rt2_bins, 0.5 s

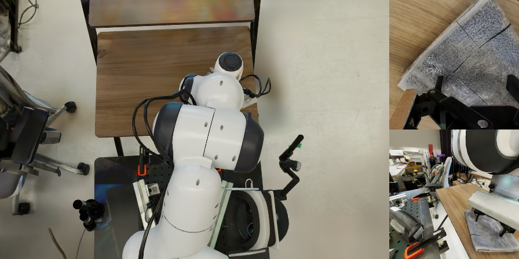R 539 -143 25, 0 0 -100, -42 91 0, 88. Camera 99 -47 1297, 25 0 -97, -1 -100 -1

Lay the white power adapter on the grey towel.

0 128 128 141 128 128 128 0
